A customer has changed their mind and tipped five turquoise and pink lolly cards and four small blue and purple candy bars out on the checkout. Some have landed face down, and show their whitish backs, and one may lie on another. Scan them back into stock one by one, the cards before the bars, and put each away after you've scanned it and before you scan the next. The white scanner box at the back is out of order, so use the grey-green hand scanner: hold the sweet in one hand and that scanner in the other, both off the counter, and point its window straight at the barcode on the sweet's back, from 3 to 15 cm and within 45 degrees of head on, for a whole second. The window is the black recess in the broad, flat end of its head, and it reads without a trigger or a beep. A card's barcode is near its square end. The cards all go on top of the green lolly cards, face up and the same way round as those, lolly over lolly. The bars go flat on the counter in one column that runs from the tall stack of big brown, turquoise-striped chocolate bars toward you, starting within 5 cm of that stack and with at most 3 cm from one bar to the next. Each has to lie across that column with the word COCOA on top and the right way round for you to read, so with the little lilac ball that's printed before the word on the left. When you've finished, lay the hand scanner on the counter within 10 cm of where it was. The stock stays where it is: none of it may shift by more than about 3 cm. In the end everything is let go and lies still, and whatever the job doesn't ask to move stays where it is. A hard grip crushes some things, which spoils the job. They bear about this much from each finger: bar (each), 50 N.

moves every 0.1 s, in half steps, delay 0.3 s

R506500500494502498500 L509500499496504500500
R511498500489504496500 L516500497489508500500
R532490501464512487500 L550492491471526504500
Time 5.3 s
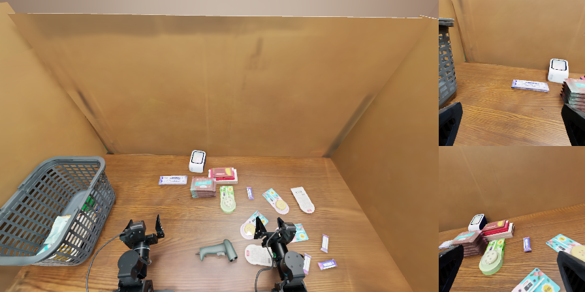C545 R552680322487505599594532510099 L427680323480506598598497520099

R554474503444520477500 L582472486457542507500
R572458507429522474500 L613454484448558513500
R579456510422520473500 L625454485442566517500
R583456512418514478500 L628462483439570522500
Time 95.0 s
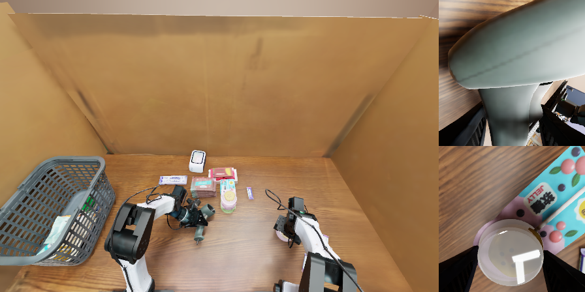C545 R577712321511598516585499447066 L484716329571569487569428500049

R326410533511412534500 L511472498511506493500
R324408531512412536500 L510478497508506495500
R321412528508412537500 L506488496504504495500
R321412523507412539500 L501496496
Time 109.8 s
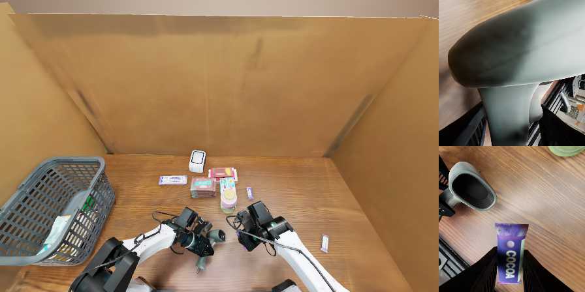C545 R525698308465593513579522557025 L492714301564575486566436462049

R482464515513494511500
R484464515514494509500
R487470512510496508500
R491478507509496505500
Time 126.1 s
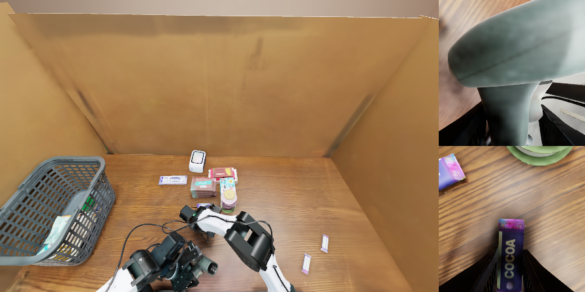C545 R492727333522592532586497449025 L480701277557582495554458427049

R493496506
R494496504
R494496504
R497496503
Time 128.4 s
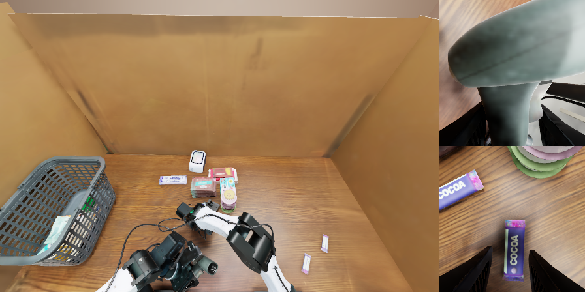C545 R489717334521591535587499452045 L480701277557582495554458427049

R507490492468388467500
R511492493464384465500
R513490494464380465500
R508490496465378468500
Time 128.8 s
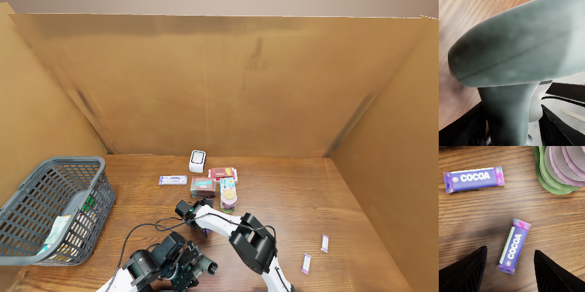C545 R488716333520592533598482492050 L480701277557582495554458427049

R503486497466376470500
R501484498467376473500
R501484498467376475500
R500482500468376477500
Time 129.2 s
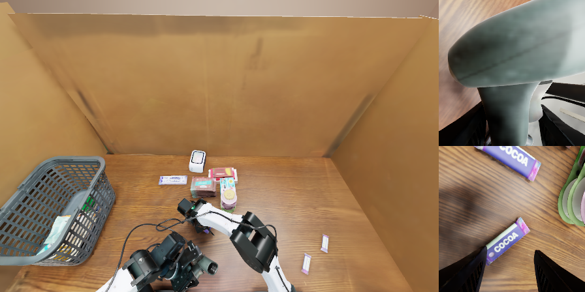C545 R490717333520594529580467550050 L480701277557582495554458427049

R500484500468374477500
R501484498467374479500
R500486496469372480500
R500488496470372483500
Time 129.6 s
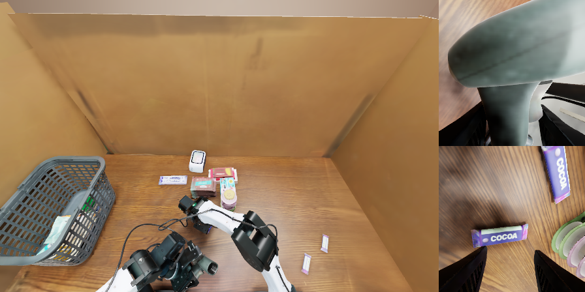C545 R490716333517595526532469589050 L480701277557582495554458427049

R502490494470372483500
R501488496470372484500
R501488498473376486500
R500490496474380488500
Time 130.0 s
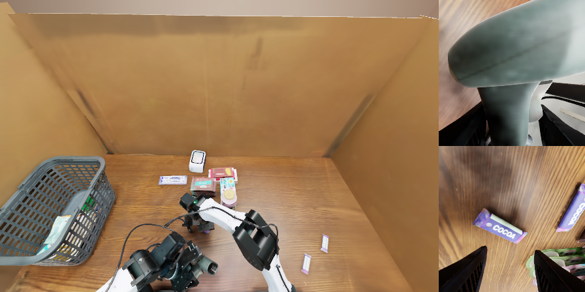C545 R490715333514596523471482594050 L480701277557582495554458427049

R500496494477406492500
R500498494482432496500
R500512496487458500500
R502528494489476502500
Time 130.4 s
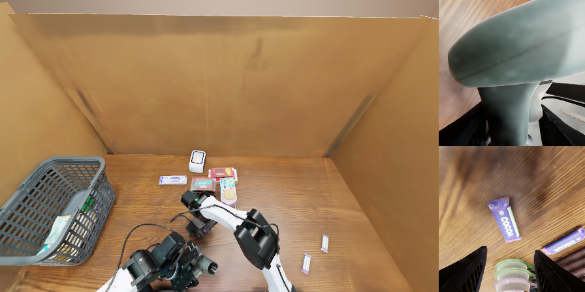C545 R490714333511597520424496564050 L480701277557582495554458427049

R505528493490488503500
R513528488487494500500
R517526483486498497500
R516524485488498498500
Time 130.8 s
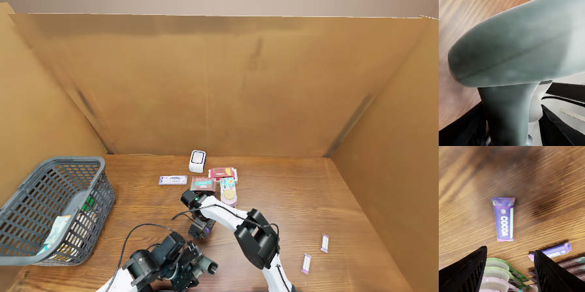C545 R489714334508597521414496551050 L480701277557582495554458427049

R516522485487498500500
R516520485487498500500
R513516488492500499500
R505510491
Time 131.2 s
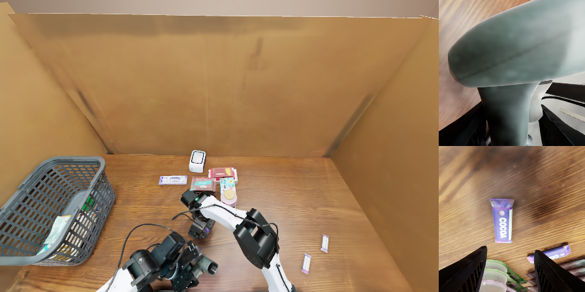C545 R489715334508598520414497550050 L480701277557582495554458427049

R502506494
hold
hold
hold
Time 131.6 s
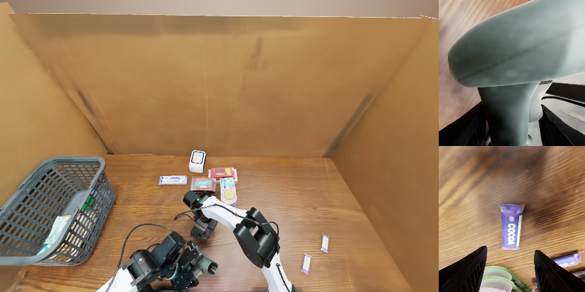C545 R491717332509598516413499550050 L480701277557582495554458427049

R500508500
R501516503
R502534501
R504550501498498499500
R504548500
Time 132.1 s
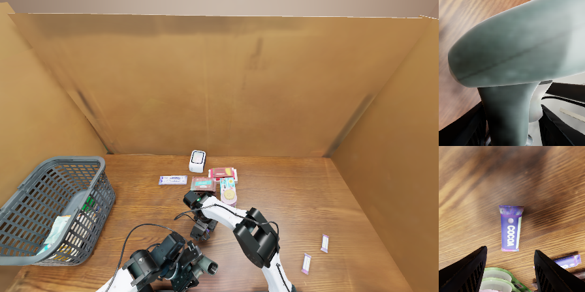C545 R490718332508598516413499550050 L480701277557582495554458427049

R507538498
R504520500
R502508501
hold
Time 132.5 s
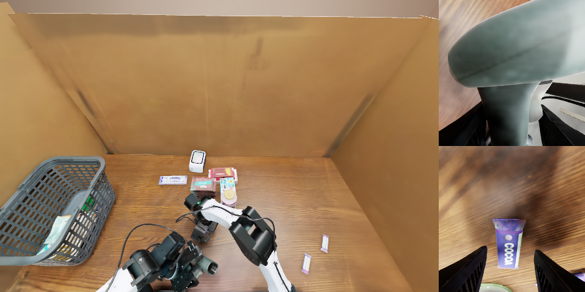C545 R491726332508598516413499549050 L480701277557582495554458427049

hold
R501500503501500498495
R501500503501500498495
R501500503500500500490
R501500503500500500490
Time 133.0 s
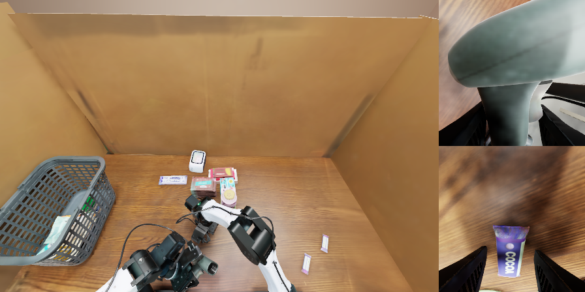C545 R491727332508598516413499549048 L480701277557582495554458427049

R502500501500500500490
R500500500500500500490
R500500500500502500490
R500500500500502500490
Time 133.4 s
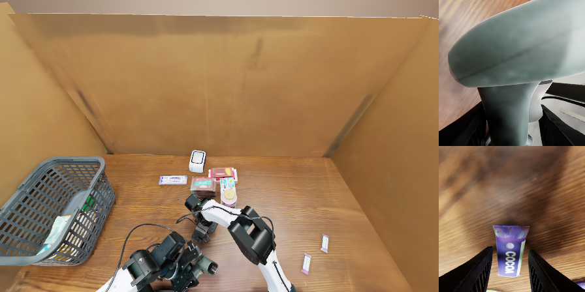C545 R491727332508598516413499549034 L480701277557582495554458427049

R500500500500500500490
R500500500500500500490
R500500500500500500495
R500500500500502500495
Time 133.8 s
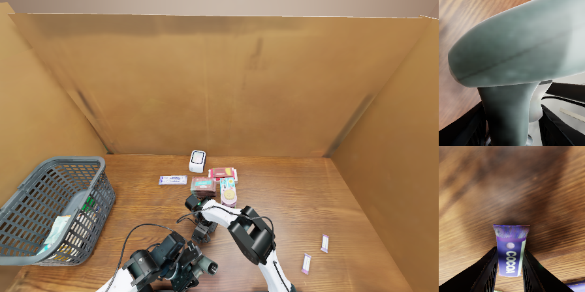C545 R491727333508598516413499549025 L480701277557582495554458427049

R500500500500500500495
R500500500500500500505
hold
hold
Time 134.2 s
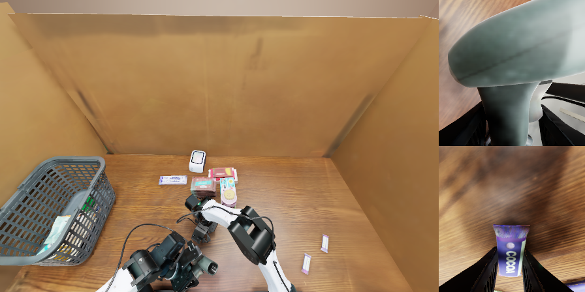C545 R491727332508598516413499549025 L480701277557582495554458427049

R493472506503500503500
R486446514506500507500
R482424515505504508500
R476406519505506515500
R463400520495524530500 L493502506497494503500
R452398521484540543500 L488504510494488504500
R438396518468562557500 L462516535482464508500
R431400508454574562500 L436524557471440515500
